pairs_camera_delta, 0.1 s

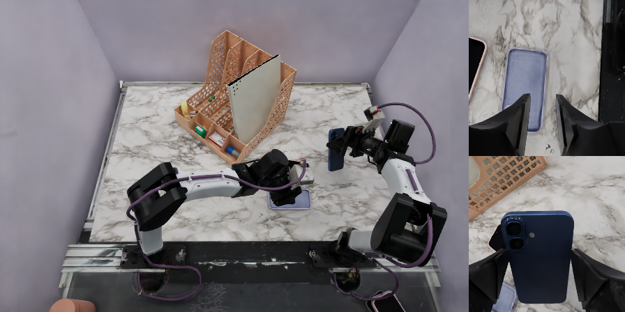R 355 -47 948, -50 -44 75, 86 -14 49, 71. L 187 129 904, 82 27 51, 9 81 -58, 29. Camera 958, 1 -50 -87

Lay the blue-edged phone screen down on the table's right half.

R: position x=+23 y=+39 z=+23 rotation rx=-8.6 ry=+9.3 rz=-7.8 grip=-14 | L: position x=+9 y=+23 z=+31 rotation rx=+5.3 ry=-5.0 rz=+8.7 grip=-1
